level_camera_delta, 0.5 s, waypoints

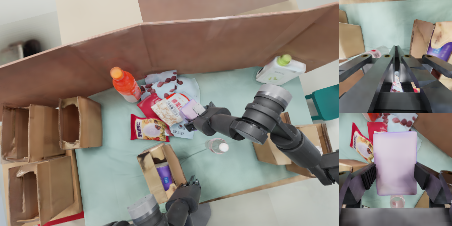R 97 642 70, -17 96 21, 77 0 64, 59. L 93 665 -172, 31 94 12, -88 34 -33, 0. Camera 868, 0 99 12, 100 0 0

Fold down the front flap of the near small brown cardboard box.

R500500500500500500493 L500532496499500500500
